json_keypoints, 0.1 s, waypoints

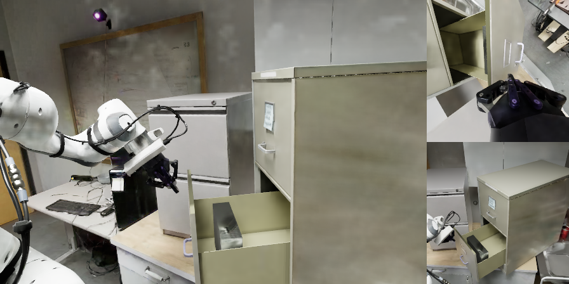R 448 18 404, 33 -40 -85, -55 66 -52, 0. Camera -168 -555 750, 81 54 -23, 54 -84 -6
{"arm": {"points": [407.7, 65.2, 506.4, 453.3, 11.0, 409.0, 442.3, 24.1, 398.6]}}

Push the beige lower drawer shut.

{"arm": {"points": [431.0, 46.2, 502.4, 476.6, -9.1, 405.6, 465.6, 4.3, 394.9]}}
